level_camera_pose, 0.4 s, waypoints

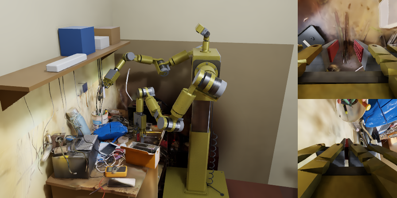R -369 629 1897, -54 65 -54, 72 3 -69, 0. L -62 894 1613, 0 100 0, -64 0 77, 38. Camera 928, 0 34 94, 100 0 0
R408657724446565446572503431000 L485723653500600500436500577038

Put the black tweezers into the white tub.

L485725653500600500436500577030
